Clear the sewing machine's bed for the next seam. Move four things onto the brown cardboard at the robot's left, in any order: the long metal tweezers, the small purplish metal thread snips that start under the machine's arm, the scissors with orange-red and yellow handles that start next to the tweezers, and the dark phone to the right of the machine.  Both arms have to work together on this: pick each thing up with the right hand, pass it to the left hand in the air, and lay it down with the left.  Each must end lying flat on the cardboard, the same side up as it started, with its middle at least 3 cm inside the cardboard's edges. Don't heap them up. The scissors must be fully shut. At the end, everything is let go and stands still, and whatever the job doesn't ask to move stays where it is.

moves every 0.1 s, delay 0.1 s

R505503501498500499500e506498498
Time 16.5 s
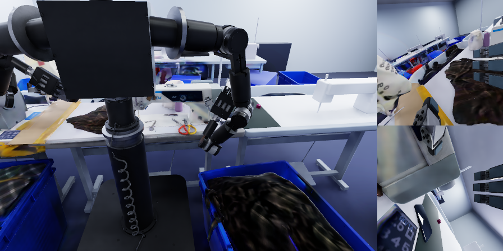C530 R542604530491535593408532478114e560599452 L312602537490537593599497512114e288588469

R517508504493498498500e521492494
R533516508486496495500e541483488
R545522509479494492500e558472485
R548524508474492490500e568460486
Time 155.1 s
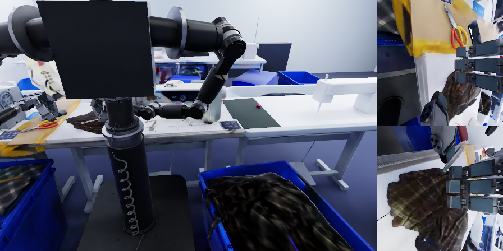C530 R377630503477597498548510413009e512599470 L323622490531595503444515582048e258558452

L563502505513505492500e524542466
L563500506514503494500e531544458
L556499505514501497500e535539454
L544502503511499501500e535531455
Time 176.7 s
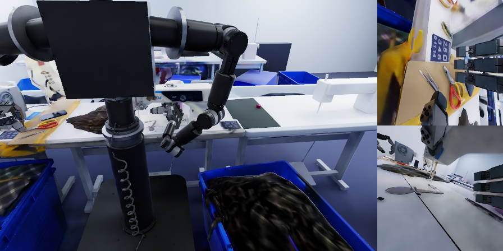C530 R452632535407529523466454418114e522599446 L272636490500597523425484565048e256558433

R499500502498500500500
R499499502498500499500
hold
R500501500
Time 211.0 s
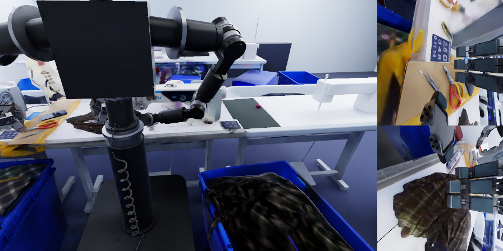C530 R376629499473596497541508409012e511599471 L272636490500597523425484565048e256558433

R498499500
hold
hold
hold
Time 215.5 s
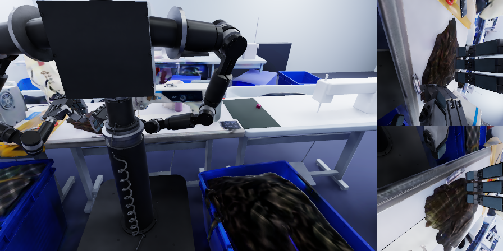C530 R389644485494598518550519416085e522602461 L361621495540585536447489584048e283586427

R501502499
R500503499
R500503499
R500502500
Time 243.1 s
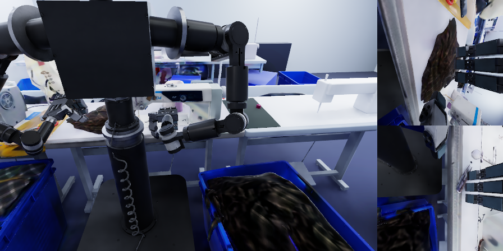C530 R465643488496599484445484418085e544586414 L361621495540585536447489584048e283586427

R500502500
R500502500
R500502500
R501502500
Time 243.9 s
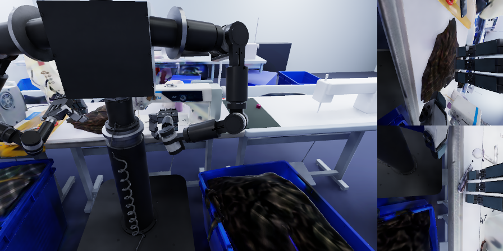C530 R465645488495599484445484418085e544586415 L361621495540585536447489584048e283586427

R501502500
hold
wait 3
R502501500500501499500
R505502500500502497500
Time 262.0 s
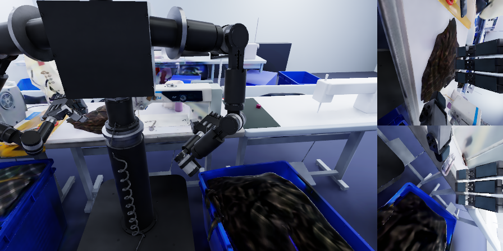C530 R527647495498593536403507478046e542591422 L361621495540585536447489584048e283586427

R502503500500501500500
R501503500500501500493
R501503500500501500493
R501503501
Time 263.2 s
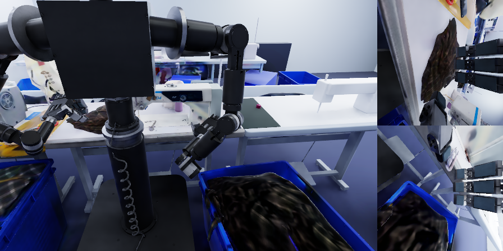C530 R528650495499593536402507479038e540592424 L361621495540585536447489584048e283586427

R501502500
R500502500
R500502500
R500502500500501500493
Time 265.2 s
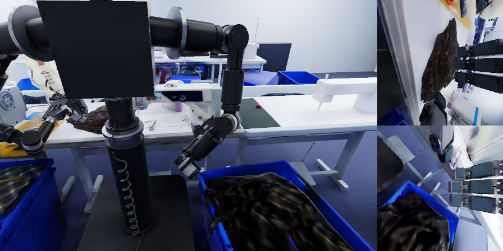C530 R529652496499593536402506481020e538593425 L361621495540585536447489584048e283586427

hold
R500500500500500500496
hold
hold
hold
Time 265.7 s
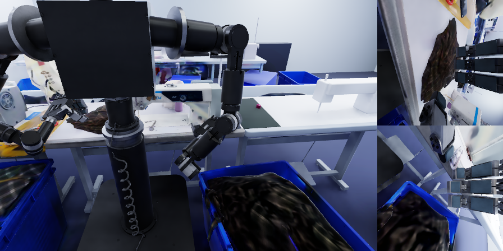C530 R529652496499593536402506481015e538593425 L361621495540585536447489584048e283586427

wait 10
R500498500
R500496500
R500492500
R500489500
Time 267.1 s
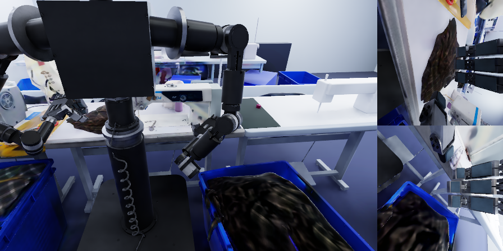C530 R529651496499593536402506481015e539593424 L361621495540585536447489584048e283586427

R500486502
R500484504
R500484506
R499484507
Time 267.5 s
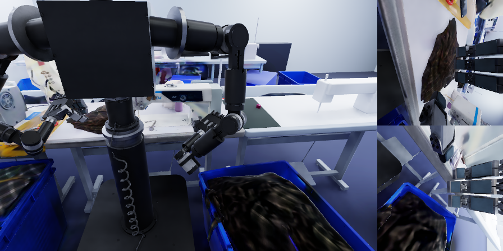C530 R529645498499593536402507481015e543592423 L361621495540585536447489584048e283586427

R499491504
R500498501
hold
hold
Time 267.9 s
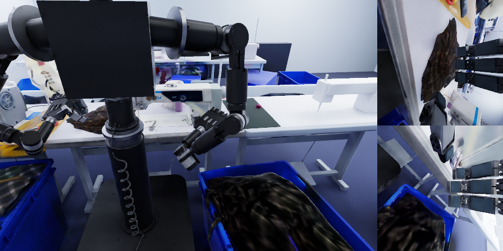C530 R528641499499593537402506481015e545591423 L361621495540585536447489584048e283586427

R494499503500497500500e502500501
R476498511501488501500e506501502
R454496518502477502500e511502505
R433493518503468501500e516502507
R418491508503462499500e518503509
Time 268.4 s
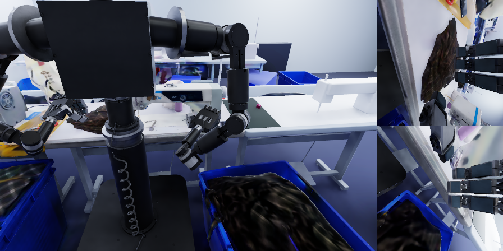C530 R514641504489593536409506458015e549592424 L361621495540585536447489584048e283586427

R408491492503457496500e522502511
R410495473503456493500e522502511
R420499457503458491500e522501511
R434504447504461489500e520500511
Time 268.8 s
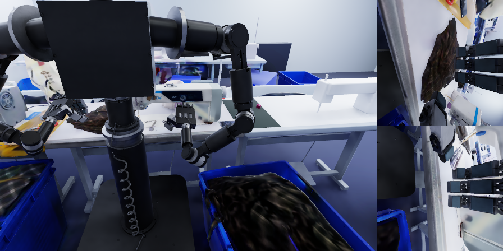C530 R476638498474593527452512413015e558592428 L361621495540585536447489584048e283586427

R452507446504468489500e517499509
R469509455503476490500e513499507
R484506472502486494500e508499504
R495502489501495498500e503500502
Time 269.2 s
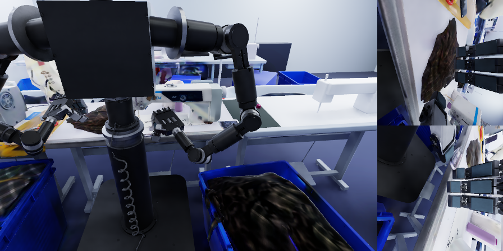C530 R458641477477595521495520402015e564592431 L361621495540585536447489584048e283586427

R499500498
hold
hold
hold
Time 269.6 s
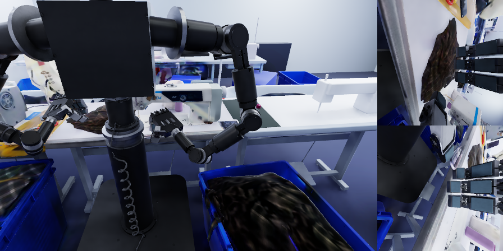C530 R457641476478595521498521402015e564592432 L361621495540585536447489584048e283586427

R493500502500498501500e497502503
R473500506499495503500e487508508
R449499510499490505500e473514514
R428497515498486506500e461518521
R416495520497484505500e452519528
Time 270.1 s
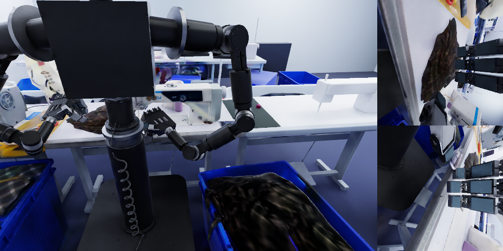C530 R442641479471594516508519402015e557596437 L361621495540585536447489584048e283586427

R410491524497483504500e445516534
R412489526496484501500e442511537
R417485529495486499500e442505539
R426482529494488498500e445499539
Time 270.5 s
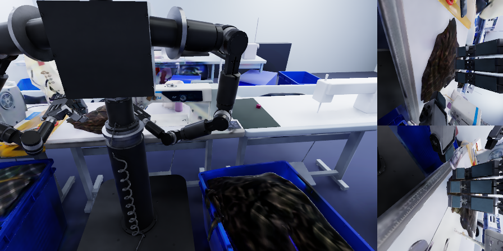C530 R405638488464593501531513406015e535602451 L361621495540585536447489584048e283586427

R438480528495491497500e451494535
R450480525495493497500e458491529
R465484518496496497500e469491522
R480490511498498498500e482494513
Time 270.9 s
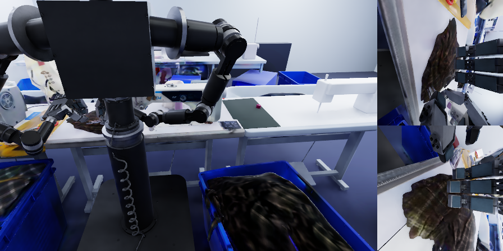C530 R380630500468594488542503410015e516600464 L361621495540585536447489584048e283586427

R492495504e492497505
R498499501
hold
hold
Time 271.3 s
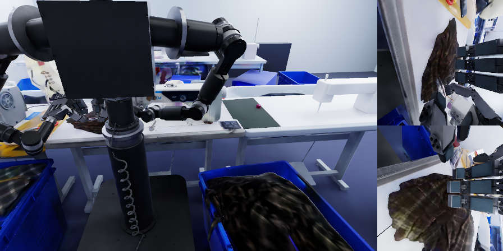C530 R377628501469594487544501410015e512599467 L361621495540585536447489584048e283586427

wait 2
L506506501501503500500e502502503
L515519501501509501500e505505508
L516522501501510501500e505505509
L507510501500504501500e503502504
L501502501
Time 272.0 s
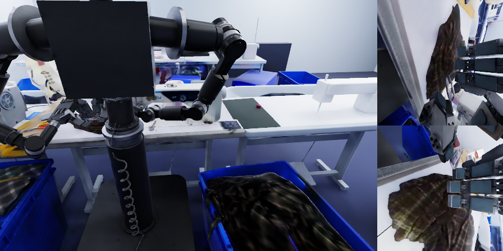C530 R377628501469594487544501410015e511599467 L366627496542585532456488589048e284587429

hold
hold
hold
L500500500500501500491
L500501501500501500491
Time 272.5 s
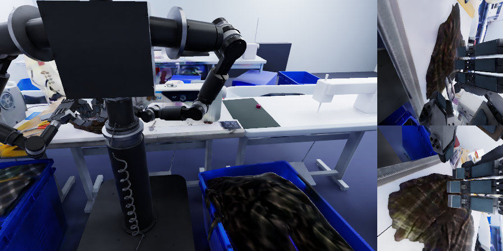C530 R377628501469594487544501410015e511599467 L366627496543585532456488589042e284587430

L500502502500501500500
L500501502
L499500502500501500492
L499500502499502500492
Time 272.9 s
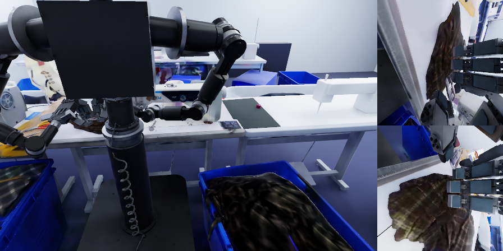C530 R377628501469594486544501410015e511599467 L366628496543585532457488589033e284587430

hold
L499501501500500500491
L500500500500500500492
L501500499500501500495
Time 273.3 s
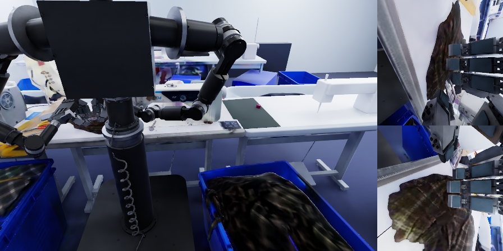C530 R376628501469594486544501410015e511599467 L366628497543585531458489590021e283587431

L500500499500501500494
hold
hold
hold
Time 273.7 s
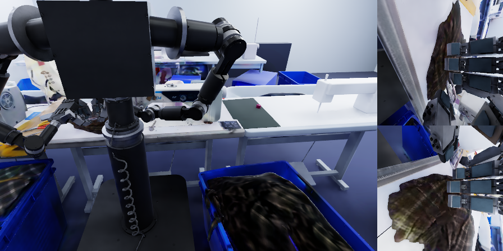C530 R376628501469594486544501410015e511599467 L366628497543585530458489590014e283587431

hold
hold
hold
R500500500500500500512
R500500500500500500512
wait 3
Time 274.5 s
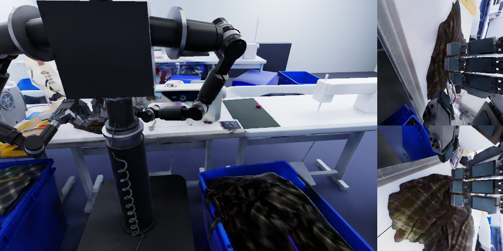C530 R376628501469594486544501410026e511599467 L366628496543585530459489590014e283587431

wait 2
R500500500500500500513
R501500500500500500513
R501500499500500500512
R502500499500500500508
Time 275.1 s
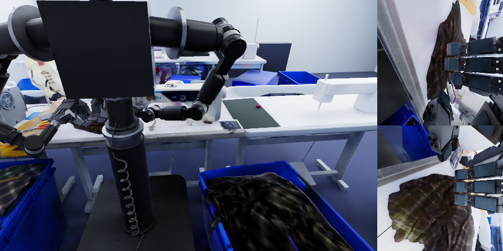C530 R376628501469594486544501410043e512599467 L366628496543585530459489590014e283587431

hold
hold
hold
hold
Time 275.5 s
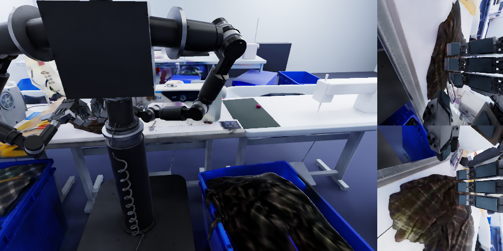C530 R377628501469594486544501410047e512599467 L366628496543585530459489590014e283587431

hold
R503498500500500500509
R506495500500500500509
R510491498500500500515
R513488496500500500513
R516486492500500500524
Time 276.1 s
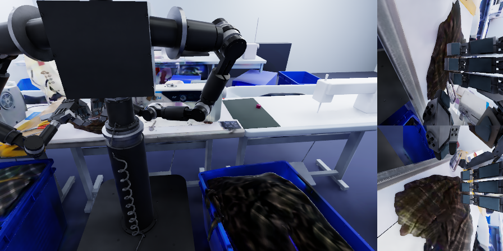C530 R380625500469594486544502410068e516600466 L366628496543585530459489590014e283587431

R516486488500500499520
R514486486500500499523
R512486486500500500515
R509490490500500500513
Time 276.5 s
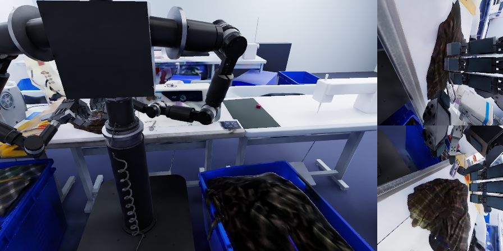C530 R386618495470594487544502410104e522602461 L366628496543585530459489590014e283587431

R506493493500500500509
R502497497
hold
hold
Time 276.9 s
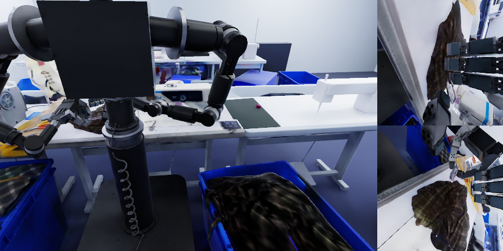C530 R388616493469594487544502410114e525602458 L366628496543585530459489590014e283586431

hold
L484504502498494501500e498498495
L440514503494481505500e489491486
L390522498490468510500e479481479
L359522484487460514500e473473476
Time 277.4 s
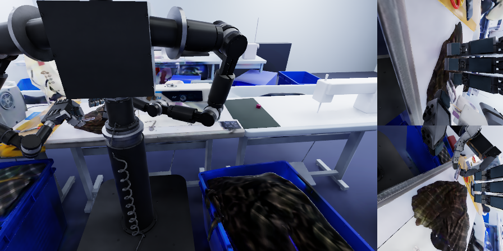C530 R388616493469594487544502410114e525602458 L341633497528590533437492577014e278582427

L356516467486460516500e472470479
L379507460488467515500e477473485
L424500470492480510500e485481491
L473499487497493504500e494493497
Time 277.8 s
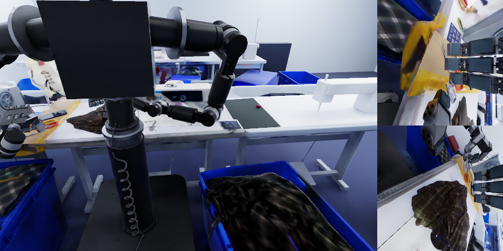C530 R388616493469594487544502410114e525602458 L294637485496597523411486544014e270573420

L495500497
hold
hold
hold
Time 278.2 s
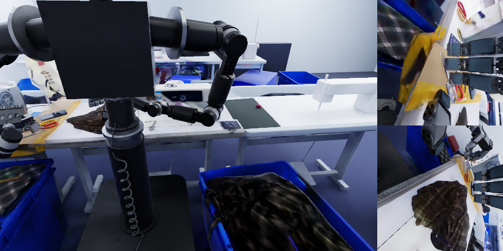C530 R388616493469594487544502410114e525602458 L290636483493597522410485541014e269572419

L501507500e504504498
L502522499e513512494
L503533498e521518491
L502527498e518515493
L500512499e508506497
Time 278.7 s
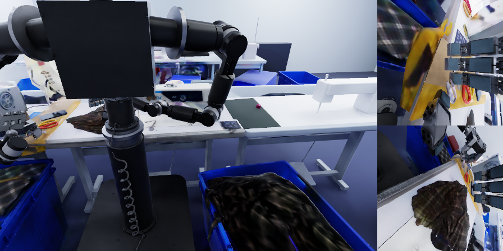C530 R388616493469594487544502410114e525602458 L291646483493597522410485542014e273576417

L500502500
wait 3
L500501500
L500502500
L500503500
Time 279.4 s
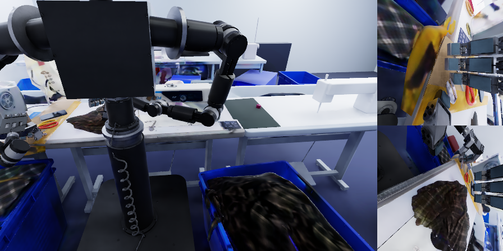C530 R388616493469594487544502410114e525602458 L291648483494597522410485541014e275577417

L500503500
L500502500
L500502500
L500502500
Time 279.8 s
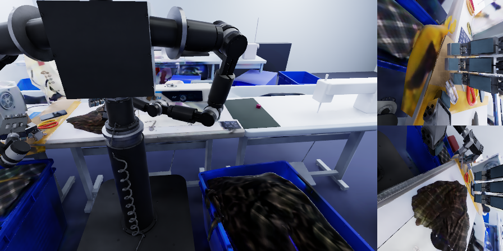C530 R388616493469594487544502410114e525602458 L291648483494597522410485541014e276578416

L500502500
L500500500
hold
hold
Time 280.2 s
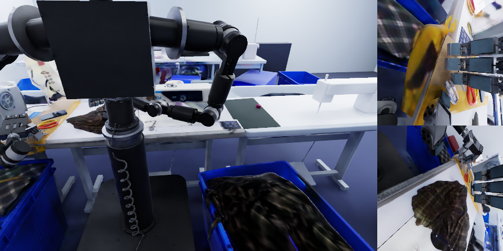C530 R388616493469594487544502410114e525602458 L291649483494597523410485541014e276578416

hold
L500500500500500500511
L500500500500500500511
L500498500500500500514
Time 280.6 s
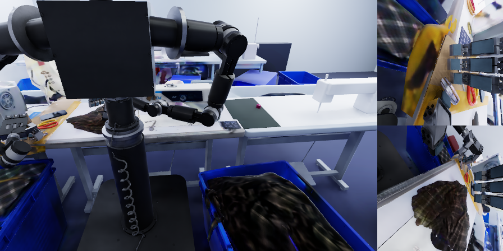C530 R388616493469594487544502410114e525602458 L291649483494597522410485541023e276578416

L500497500500500500512
L500496500500500500509
L500495500500500500505
L500494500
